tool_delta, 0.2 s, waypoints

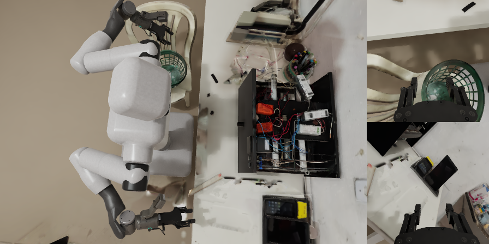R 32 1025 -177, 98 17 7, 17 -75 -64, 45. L -71 1097 702, 74 67 -12, -19 4 -98, 52. Camera 1193, 0 98 22, 100 0 0

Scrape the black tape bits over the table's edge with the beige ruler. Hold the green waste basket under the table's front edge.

R490455494496497486499 L437496501505499495500
